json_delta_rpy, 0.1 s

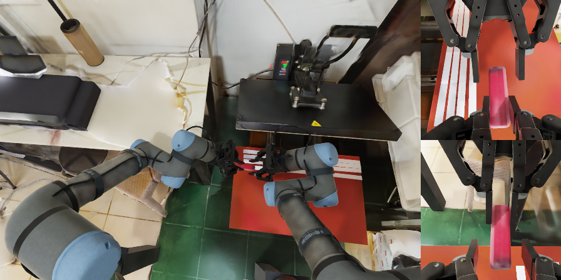R 454 -192 264, -3 71 -70, 100 4 -1, 48. L 454 -146 267, -1 -69 -73, -100 1 0, 22. Camera 195 -122 1183, 36 12 -92, 14 -99 -7

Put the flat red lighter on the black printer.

{"right": {"position": {"x": 1.3, "y": -12.1, "z": 5.8}, "rotation": {"roll": 1.1, "pitch": 1.9, "yaw": -2.6}}, "left": {"position": {"x": 0.0, "y": 6.9, "z": 2.4}, "grip": 0.00}}
